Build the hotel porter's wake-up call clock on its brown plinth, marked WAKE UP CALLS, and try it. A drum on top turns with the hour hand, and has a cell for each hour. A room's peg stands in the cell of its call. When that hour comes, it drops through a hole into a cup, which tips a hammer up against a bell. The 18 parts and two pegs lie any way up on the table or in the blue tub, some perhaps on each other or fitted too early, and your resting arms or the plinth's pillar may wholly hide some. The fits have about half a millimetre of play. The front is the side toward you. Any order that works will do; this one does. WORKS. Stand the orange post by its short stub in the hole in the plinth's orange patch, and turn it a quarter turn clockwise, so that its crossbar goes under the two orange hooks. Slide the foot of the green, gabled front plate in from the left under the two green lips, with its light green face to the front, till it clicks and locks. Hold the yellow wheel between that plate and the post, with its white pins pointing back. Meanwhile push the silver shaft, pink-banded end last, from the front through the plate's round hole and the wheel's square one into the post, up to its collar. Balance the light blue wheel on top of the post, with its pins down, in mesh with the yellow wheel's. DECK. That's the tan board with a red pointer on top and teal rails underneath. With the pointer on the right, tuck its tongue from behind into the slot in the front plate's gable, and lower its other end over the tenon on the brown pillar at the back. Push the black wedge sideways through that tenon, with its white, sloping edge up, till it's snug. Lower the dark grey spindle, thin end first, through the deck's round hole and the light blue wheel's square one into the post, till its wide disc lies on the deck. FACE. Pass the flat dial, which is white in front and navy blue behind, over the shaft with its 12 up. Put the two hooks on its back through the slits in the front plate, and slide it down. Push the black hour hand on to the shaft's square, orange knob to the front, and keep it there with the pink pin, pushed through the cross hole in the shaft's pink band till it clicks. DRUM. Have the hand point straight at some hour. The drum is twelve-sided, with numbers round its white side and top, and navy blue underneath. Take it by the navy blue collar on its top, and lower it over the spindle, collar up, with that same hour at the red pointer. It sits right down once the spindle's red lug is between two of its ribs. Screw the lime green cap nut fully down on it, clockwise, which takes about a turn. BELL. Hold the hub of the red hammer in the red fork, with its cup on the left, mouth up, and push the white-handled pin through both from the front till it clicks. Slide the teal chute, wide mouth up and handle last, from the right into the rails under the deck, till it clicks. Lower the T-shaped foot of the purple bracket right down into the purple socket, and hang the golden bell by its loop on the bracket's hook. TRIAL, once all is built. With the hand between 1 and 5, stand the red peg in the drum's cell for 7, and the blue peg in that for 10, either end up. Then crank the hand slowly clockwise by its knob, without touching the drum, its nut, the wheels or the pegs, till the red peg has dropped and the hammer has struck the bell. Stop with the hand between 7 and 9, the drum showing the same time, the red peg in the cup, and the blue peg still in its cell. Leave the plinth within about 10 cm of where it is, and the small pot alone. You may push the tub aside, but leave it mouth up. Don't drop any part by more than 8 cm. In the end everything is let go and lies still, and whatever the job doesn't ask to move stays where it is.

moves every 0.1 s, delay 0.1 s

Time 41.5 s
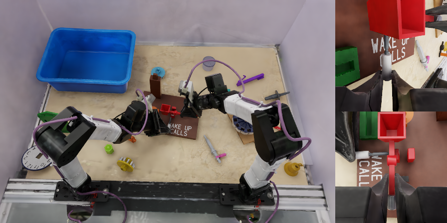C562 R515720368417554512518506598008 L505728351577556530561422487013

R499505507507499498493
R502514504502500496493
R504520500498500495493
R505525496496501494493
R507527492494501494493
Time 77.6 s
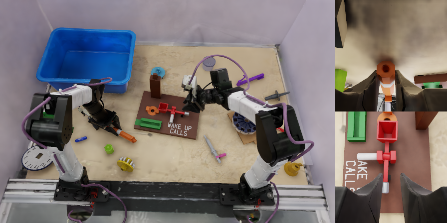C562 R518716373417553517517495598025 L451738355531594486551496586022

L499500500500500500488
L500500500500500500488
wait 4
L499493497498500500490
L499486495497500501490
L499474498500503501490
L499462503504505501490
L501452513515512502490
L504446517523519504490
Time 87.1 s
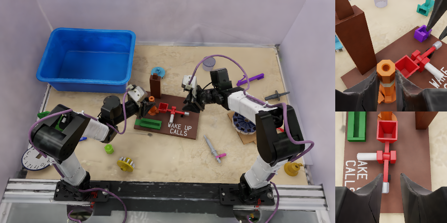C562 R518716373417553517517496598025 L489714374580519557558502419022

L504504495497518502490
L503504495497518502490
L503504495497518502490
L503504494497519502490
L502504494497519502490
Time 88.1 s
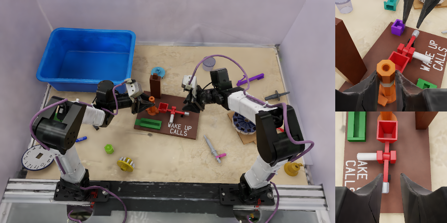C562 R518716373417553517517496598025 L488714373595520524524502403022

L500504494496517501490
L499504495497515501490
L499504495497514501490
L499503496497513501490
L499503496496511502490
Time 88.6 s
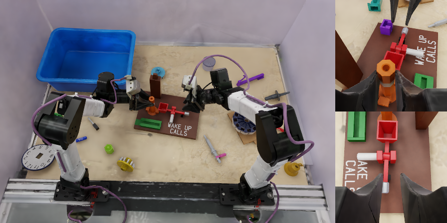C562 R518716373417553517517496598025 L488714373598520505504502400022

L499503496497510502490
L499503496497508502490
L499503496497508501490
L499503496497507501490
L499503497497507501490
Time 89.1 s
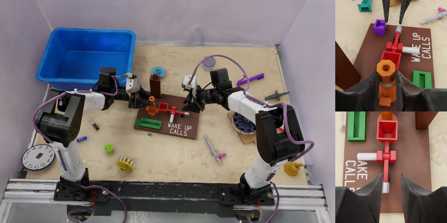C562 R518716373417553517517496598025 L487714373598521495495502400022

L499503497497506501490
L499502497497506501490
L499502497497505501490
L499502497497505501490
L499502496497505501490
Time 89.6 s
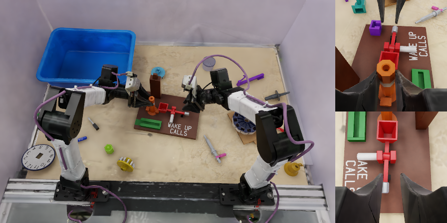C562 R518716373417553517517496598025 L487714373597521488487502401022

L499502496498505501490
L499502496498504501490
L499502496498504501490
L499501496497504501490
L499501497497504501490
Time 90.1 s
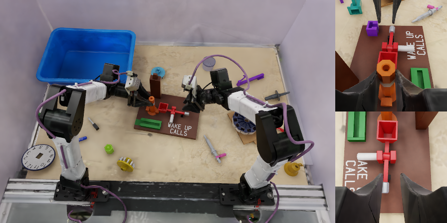C562 R518716373417553517517496598025 L487714373596521483482502402022

L499501496497504501490
L498501496498504501490
L498501496498503501490
L498501496498503501490
L498501496498503501490
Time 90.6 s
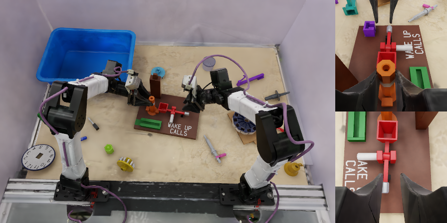C562 R518716373417553517517496598025 L487714373595521479478501403022

L498500496497503501490
L499500497498502501490
L499500497498502501490
L499500498
L499500499498502500490
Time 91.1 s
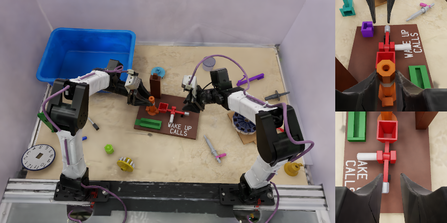C562 R518716373417553517517496598025 L487714373595521476475502403022

L499500500
L500500500
hold
hold
hold
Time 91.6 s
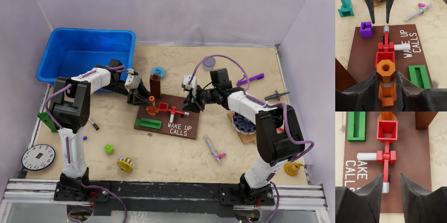C562 R518716373417553517517496598025 L487714373594521474473501404023

hold
L500500500499500501522
L500500500499500501522
L500499500499500501520
L500497501
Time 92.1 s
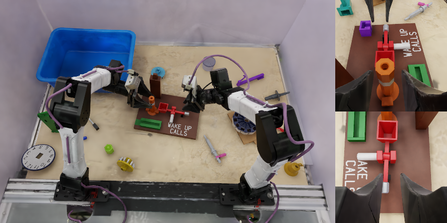C562 R518716373417553517517496598025 L486715373594521474473501404043

L500495501
L500495501
L500497500
L500497500
L500497500
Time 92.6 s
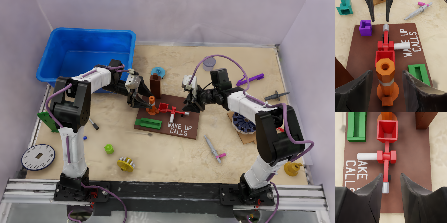C562 R518716373417553517517496598025 L486715373594521473473500404044

L500498500
L500498500
L500498500
L500498500
L500498500
L500498500
L500498500
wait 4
L502493499500500500500
L504488499499500500500
L506481498
L506478498
L504478497499500503500
L504480494499500505500
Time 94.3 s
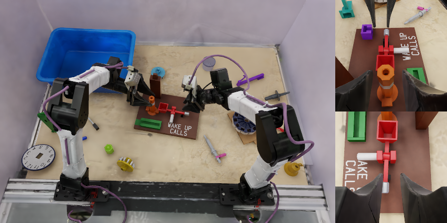C562 R518716373417553517517496598025 L486710373594522474474499403044

L500482490498499510500
L497483485497499513500
L489483478496498519500
L483485474495498523500
L474490469495497529500
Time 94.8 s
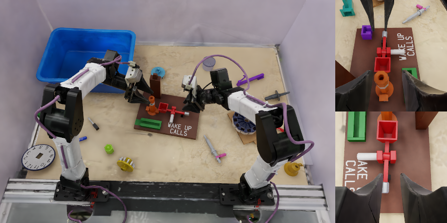C562 R518716373417553517517496598025 L485701370591533477476499403044

L467494465496497533500
L456508465496496539500
L448519467497495544500
L433532472497494552500
L420541474498494558500
